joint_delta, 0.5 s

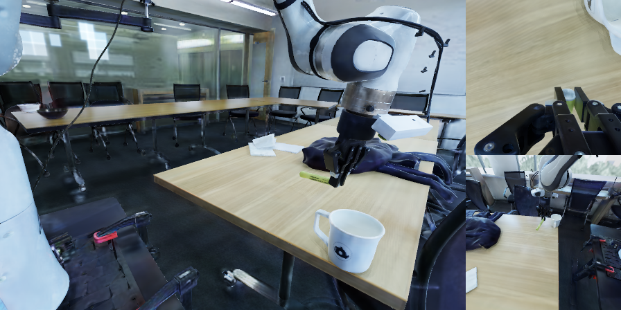R joints -19 28 6 -112 9 137 -103, 600 -120 119, 1 16 -99, -99 15 2, 18. Camera 81 -368 345, 60 74 -31, 78 -62 3

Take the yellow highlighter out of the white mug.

R451617548562570544427483
